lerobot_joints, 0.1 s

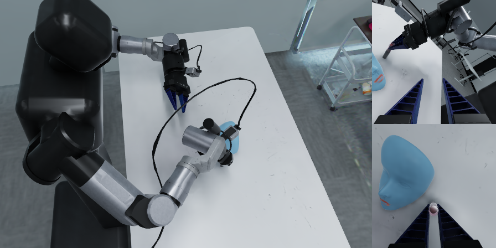R joints -49 -39 45 -94 -45 67 -71, 469 -87 75, 41 29 -86, 57 -82 0, 17. L joints -18 42 -12 -89 121 75 134, 322 74 202, 2 -99 -15, -70 -12 71, 41. Camera 230 -629 1144, 9 55 -83, 99 -16 0
{"right_j1.pos": -49.1, "right_j2.pos": -39.0, "right_j3.pos": 45.4, "right_j4.pos": -94.1, "right_j5.pos": -45.3, "right_j6.pos": 67.1, "right_j7.pos": -71.0, "right_grip.pos": 16, "left_j1.pos": -17.6, "left_j2.pos": 41.7, "left_j3.pos": -12.2, "left_j4.pos": -88.7, "left_j5.pos": 121.4, "left_j6.pos": 75.3, "left_j7.pos": 133.9, "left_grip.pos": 40}

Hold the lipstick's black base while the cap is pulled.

{"right_j1.pos": -49.3, "right_j2.pos": -38.9, "right_j3.pos": 45.4, "right_j4.pos": -93.9, "right_j5.pos": -45.4, "right_j6.pos": 67.2, "right_j7.pos": -71.0, "right_grip.pos": 0, "left_j1.pos": -17.6, "left_j2.pos": 41.7, "left_j3.pos": -12.2, "left_j4.pos": -88.7, "left_j5.pos": 121.4, "left_j6.pos": 75.3, "left_j7.pos": 133.9, "left_grip.pos": 41}
